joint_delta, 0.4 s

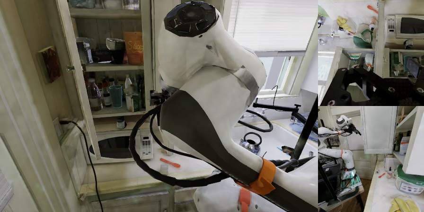R joints -12 -78 24 -132 -12 88 42, 205 30 611, 44 -58 -69, 74 67 -8, 88. Camera -63 431 824, 58 -71 -41, -77 -63 0

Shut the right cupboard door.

R484515482493488518517499
